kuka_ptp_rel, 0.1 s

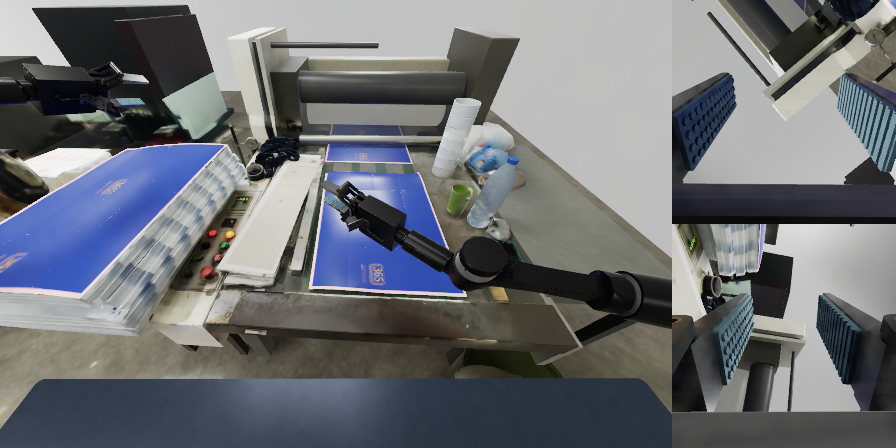R joints -19 41 -118 -35 25 8, 574 21 299, 68 73 2, -14 11 98, 42. L joints -13 28 -48 35 -48 7, 819 542 467, 88 -41 -23, 10 64 -76, 66. Torso joints 297. Base. Camera 110 1 647, 71 0 -70, 0 -100 -1

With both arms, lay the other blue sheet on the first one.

R: GRIP(43.1)
L: GRIP(67.1)
SET_base({forward 0.3, left 5.1, turn_left 0.00})
